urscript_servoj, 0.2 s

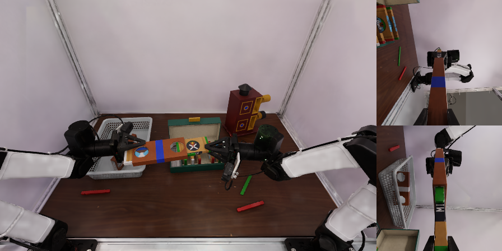R joints 38 91 34 58 -47 -94, 237 -58 220, 9 100 2, -9 -1 100, 12. L joints -16 79 27 52 68 -84, 252 166 224, 11 -99 0, -9 -1 100, 21. Camera -176 10 659, 77 0 -63, 0 -100 0
servoj([0.6647, 1.5839, 0.5931, 1.0165, -0.8117, -1.6322]) # right
rq_move(223) # right
servoj([-0.2750, 1.3805, 0.4662, 0.9035, 1.1786, -1.4687]) # left
rq_move(198) # left

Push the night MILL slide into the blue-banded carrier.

servoj([0.6882, 1.5956, 0.6108, 1.0098, -0.7881, -1.6320]) # right
rq_move(229) # right
rq_move(255) # left
